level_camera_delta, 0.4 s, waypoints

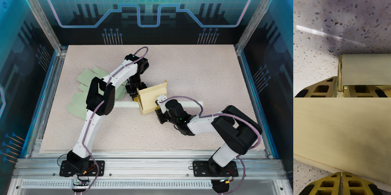R 59 907 457, -49 59 63, 79 0 62, 0. L -48 914 519, 8 96 -28, 95 1 31, 11. Camera 946, 0 86 50, 100 0 0

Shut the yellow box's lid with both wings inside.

R501502499499500499500 L499500499500500500511
